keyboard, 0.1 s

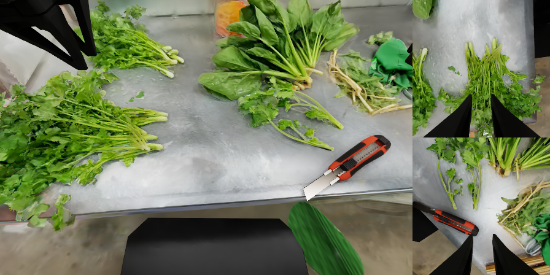R 287 156 224, -16 98 11, 55 0 83, 24. L -155 144 204, 12 99 -1, -14 1 -99, 24. Base. Camera 318, 0 86 50, 100 0 0

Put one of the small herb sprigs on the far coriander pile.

R> a3 f15 k1 e1 l1 z2 L> d5 f11 s5 i1 e1 j1 z2
